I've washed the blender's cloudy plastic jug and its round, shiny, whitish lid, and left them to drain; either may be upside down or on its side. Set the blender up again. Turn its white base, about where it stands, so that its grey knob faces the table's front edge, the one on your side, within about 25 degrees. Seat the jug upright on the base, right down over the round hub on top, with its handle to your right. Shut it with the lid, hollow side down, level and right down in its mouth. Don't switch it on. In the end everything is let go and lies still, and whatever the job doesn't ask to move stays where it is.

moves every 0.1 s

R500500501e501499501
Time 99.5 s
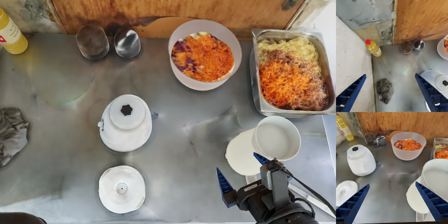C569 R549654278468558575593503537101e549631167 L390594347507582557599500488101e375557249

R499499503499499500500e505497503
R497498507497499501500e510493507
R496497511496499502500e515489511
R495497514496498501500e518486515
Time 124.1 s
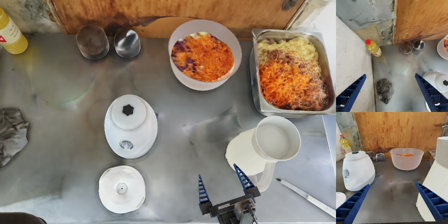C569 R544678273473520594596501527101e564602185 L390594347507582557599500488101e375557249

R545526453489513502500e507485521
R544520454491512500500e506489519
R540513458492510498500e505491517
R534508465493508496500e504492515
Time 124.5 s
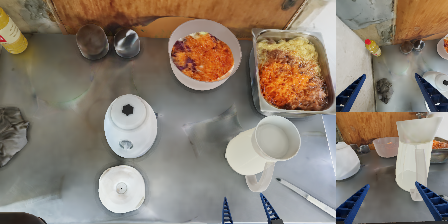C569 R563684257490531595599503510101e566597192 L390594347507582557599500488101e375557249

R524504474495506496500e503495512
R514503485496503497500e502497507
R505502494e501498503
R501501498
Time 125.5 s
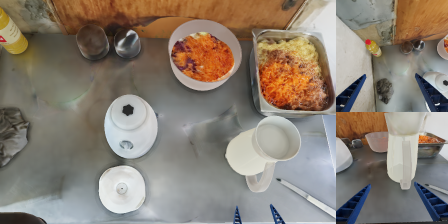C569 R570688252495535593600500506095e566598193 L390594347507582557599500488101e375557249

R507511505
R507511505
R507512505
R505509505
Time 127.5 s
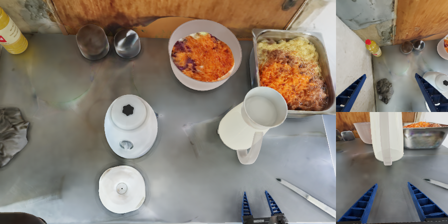C569 R580710263494535593600499507066e565622188 L390594347507582557599500488101e375557249

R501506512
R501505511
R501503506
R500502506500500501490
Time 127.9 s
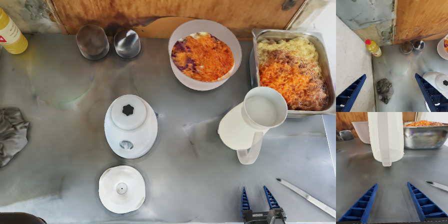C569 R580711266494535594600499507063e565625189 L390594347507582557599500488101e375557249

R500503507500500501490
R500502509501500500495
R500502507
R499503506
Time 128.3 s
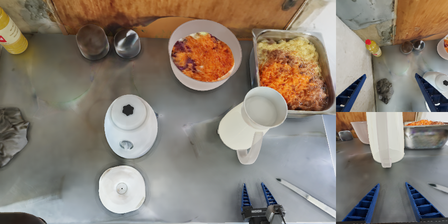C569 R580712269494534594600500507056e565626190 L390594347507582557599500488101e375557249

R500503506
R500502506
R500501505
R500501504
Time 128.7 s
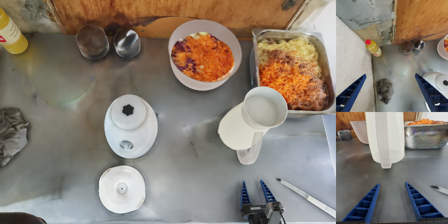C569 R580713271494534594600499507056e565627191 L390594347507582557599500488101e375557249

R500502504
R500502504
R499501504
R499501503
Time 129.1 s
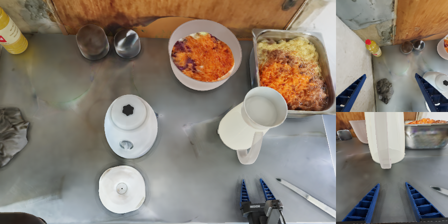C569 R580714272494534594600499507056e565628191 L390594347507582557599500488101e375557249

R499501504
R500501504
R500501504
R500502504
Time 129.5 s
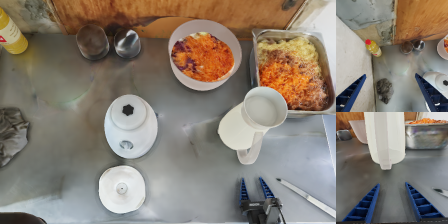C569 R580714274494534594600499507056e565628192 L390594347507582557599500488101e375557249

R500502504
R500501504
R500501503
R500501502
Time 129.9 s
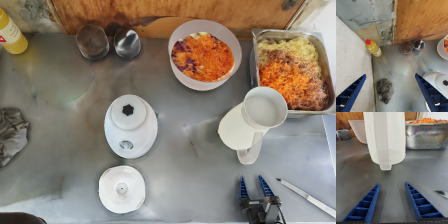C569 R580714275494534594600499507056e565629192 L390594347507582557599500488101e375557249

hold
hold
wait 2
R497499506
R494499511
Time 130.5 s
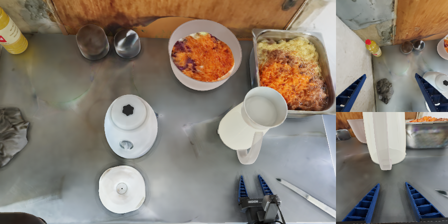C569 R579715276494535594600500506056e565629192 L390594347507582557599500488101e375557249

R493496514
R494496514
R495497514
R495497515
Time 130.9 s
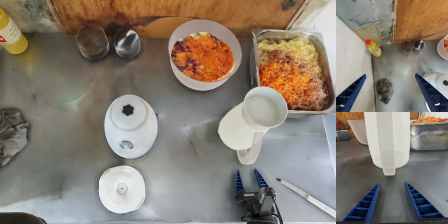C569 R576714281494535594600500506056e565629193 L390594347507582557599500488101e375557249

R495496515
R496496512
R498498511
R500500512
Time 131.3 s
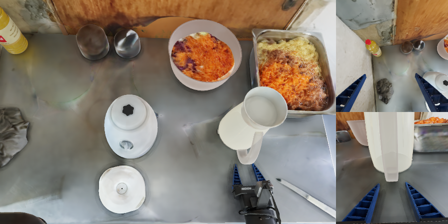C569 R575714286494535594600500506056e565630194 L390594347507582557599500488101e375557249

R500499512
R499500510
R499500509
R500500508
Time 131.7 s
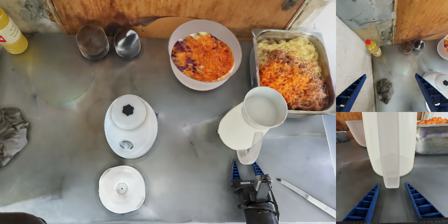C569 R574714290494534594600500507056e565631196 L390594347507582557599500488101e375557249

R500501507
R500501506
R500500506
R500500506
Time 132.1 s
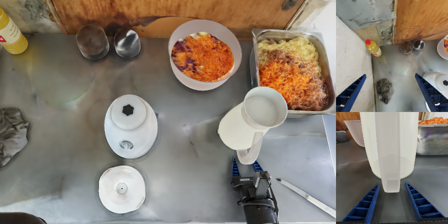C569 R574714292494534594600499507056e565632197 L390594347507582557599500488101e375557249

R500500504
R500500504
R500501504
R499500504
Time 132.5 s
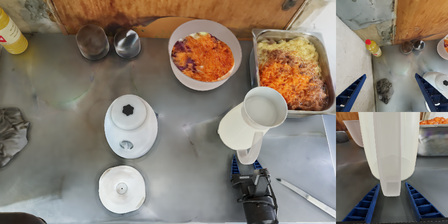C569 R574715294494534594600499507056e565632198 L390594347507582557599500488101e375557249

R500501503
R500500504
R500500504
R500500504
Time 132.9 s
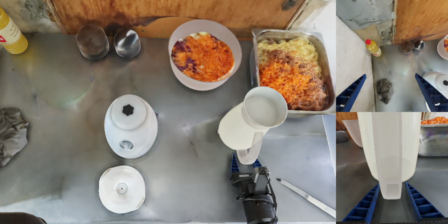C569 R574715295494534594600499507056e565633198 L390594347507582557599500488101e375557249

R500500504
R500500503
R500501503
R500501503
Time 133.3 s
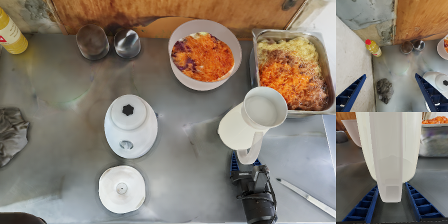C569 R574715296494534594600499507056e565634199 L390594347507582557599500488101e375557249

R500500503
hold
hold
hold
hold
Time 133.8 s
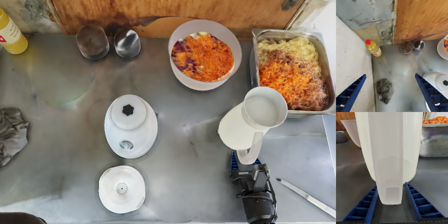C569 R574715297494534594600499507056e565634199 L390594347507582557599500488101e375557249

R500500500500501500460
R500500500500501500460
R499500500500500500460
R500500500500500500470
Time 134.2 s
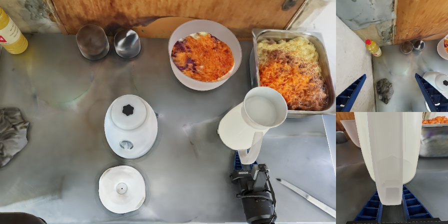C569 R574715297495534594600500506031e565634199 L390594347507582557599500488101e375557249

R500500500500500500470
R500500500500500500470
R496494496
R492487493
R488481489
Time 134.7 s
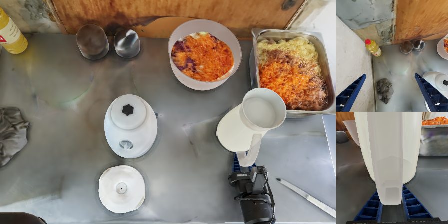C569 R572713294495535594600500506031e565630196 L390594347507582557599500488101e375557249

R485477488
R483477485
R483477485
R491486492
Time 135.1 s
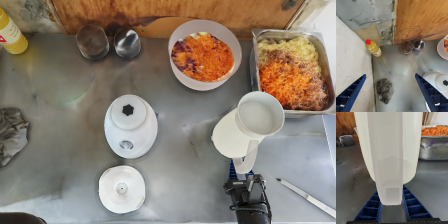C569 R566705288495535593600500506031e566622191 L390594347507582557599500488101e375557249

R498493499
R500495503
R500495504
R500496503
R500496503
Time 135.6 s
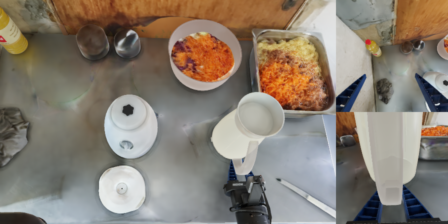C569 R566705287495535593600500506031e566621191 L390594347507582557599500488101e375557249

R500496503
R500497502
hold
hold
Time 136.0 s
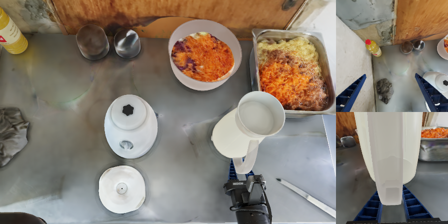C569 R566704288495534594600500506031e566621191 L390594347507582557599500488101e375557249

hold
R499499502500499499490e501500501
R497494509502497496490e501501504
R493487519506494492490e502504508
R488480528510491488490e503507512
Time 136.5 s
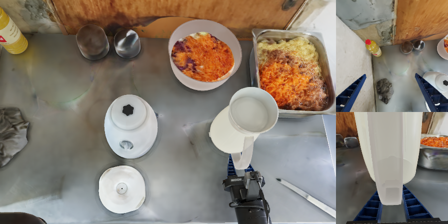C569 R563700293491529595599490512031e567622193 L390594347507582557599500488101e375557249

R485474534512488485490e503509515
R481467540515486482490e504509518
R478459544518486478490e504509522
R473452545521486475490e504508524
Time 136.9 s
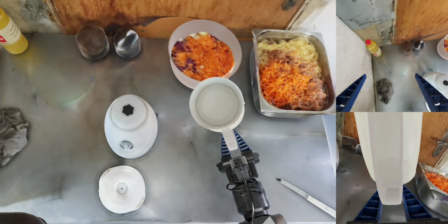C569 R554686308478510597587457525031e568625201 L390594347507582557599500488101e375557249

R469445544524485473490e504508527
R465440542527485472490e503506530
R463436538530487470490e503504532
R461433532532488470490e502501532
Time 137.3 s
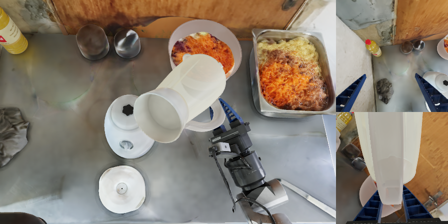C569 R538661323456484588555417512031e568627213 L390594347507582557599500488101e375557249

R459431525533489470490e501498532
R459430518535491470490e500494532
R459432511537492471490e499492532
R460436505538493472490e498490531
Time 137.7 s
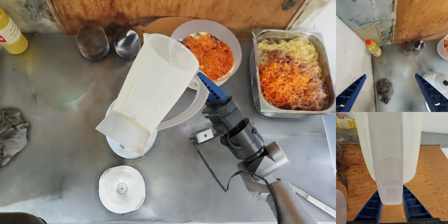C569 R520633328434464566515407465031e568625225 L390594347507582557599500488101e375557249

R463439499538494474490e498488528
R466443494537495476490e497486525
R469449491536497478490e497484522
R473455488535497480490e497484519
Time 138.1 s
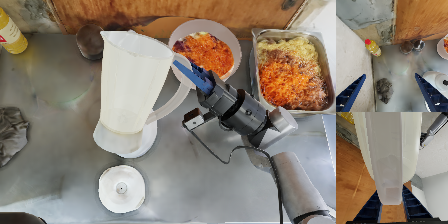C569 R506612323417460538492440420031e566619235 L390594347507582557599500488101e375557249

R477461486533497482490e496485517
R481466487530498485490e496485514
R485472488526499488490e497486511
R488477490523499490490e497488509
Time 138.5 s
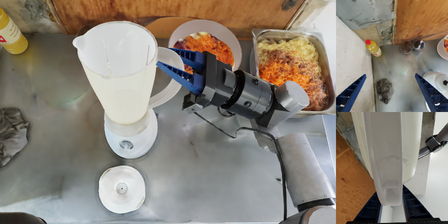C569 R499600317408465519487482403031e565614240 L390594347507582557599500488101e375557249

R491483492518499492490e497490507
R495487495513500495490e498492505
R498492498507500497490e499495502
R500497501e500498501
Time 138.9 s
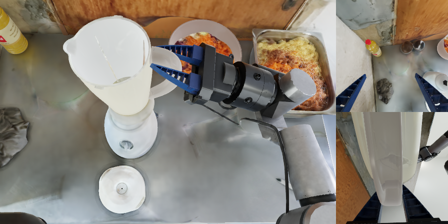C569 R496596314406469512488499401031e564611242 L390594347507582557599500488101e375557249

R501498502
R501499503
R501499502
R500499502
R500499502
R501499502
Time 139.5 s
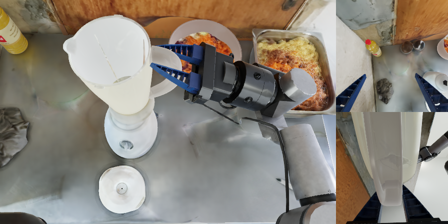C569 R497596314406469512488499401031e564611242 L390594347507582557599500488101e375557249

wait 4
R500501501
R500503501
R499504500500500501490
R499505499
R499505499
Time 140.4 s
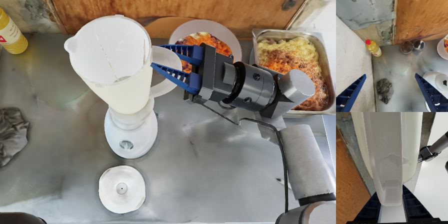C569 R497597315406468513487499401031e564611242 L390594347507582557599500488101e375557249

R499505500
R499505500
R500505500
R500505499500500501490
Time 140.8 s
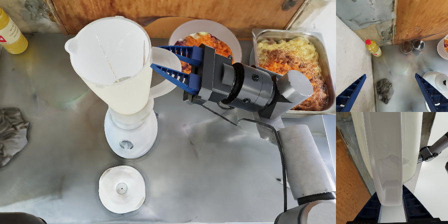C569 R497598315406468513487499401031e564612243 L390594347507582557599500488101e375557249

R499506499
R499506499
R499505499
R499505499
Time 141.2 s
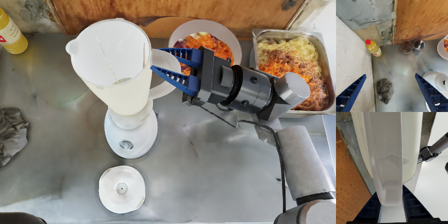C569 R496599315406467513487498401031e564613243 L390594347507582557599500488101e375557249

R499504499
R499504499
R500505499501500501490
R500506499
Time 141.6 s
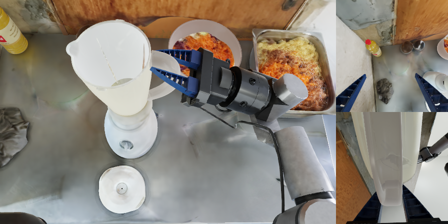C569 R496600315407466513487499401031e564614243 L390594347507582557599500488101e375557249

R500505500
R499504499
R499505499
R499505499500499501490
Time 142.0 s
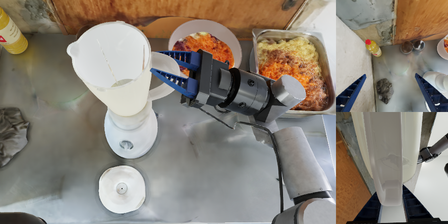C569 R496602315407466513487498401031e564614243 L390594347507582557599500488101e375557249

R499505499
R500506499
R500506499
R499506500
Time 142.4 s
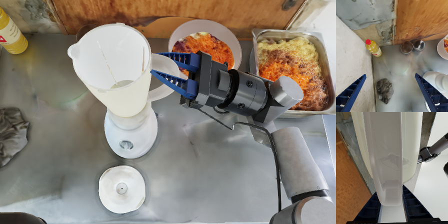C569 R496603315407465513487498401031e563615243 L390594347507582557599500488101e375557249

R499505499
R499505499500500501490
R500504499
R499504499
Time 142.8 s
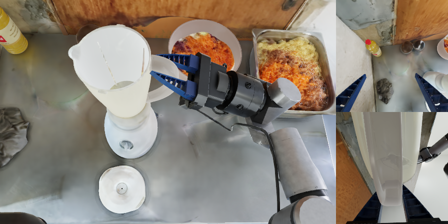C569 R496604315407465513487498401031e563616243 L390594347507582557599500488101e375557249

R499504499
R499505499
R500505499
R500505499
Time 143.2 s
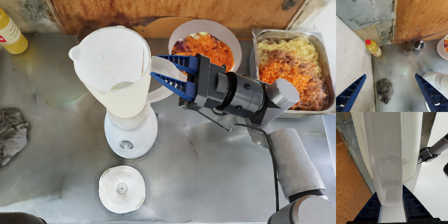C569 R496605315407464513487498401031e563617244 L390594347507582557599500488101e375557249

R499506499501499501490
R499506499
R499505499
R500505499
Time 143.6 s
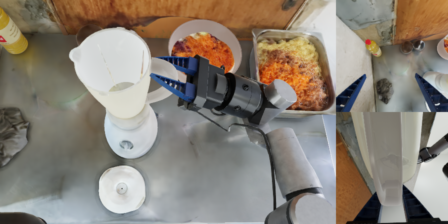C569 R496607315408463512488498401031e563618244 L390594347507582557599500488101e375557249

R499506499
R499506499
R499504498
R500504499
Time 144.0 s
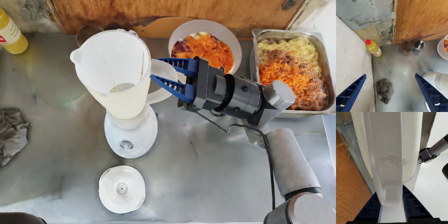C569 R496608315408463512488498401031e562619245 L390594347507582557599500488101e375557249

R500504499
R499505499
R499505498
R499506498500500501490
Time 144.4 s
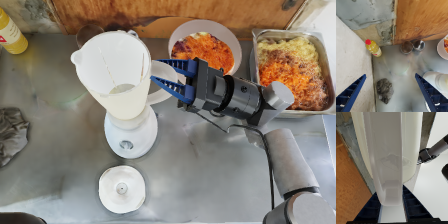C569 R496609315408463512488498401031e562620245 L390594347507582557599500488101e375557249

R499506499
R499505499
R500504499
R500505499
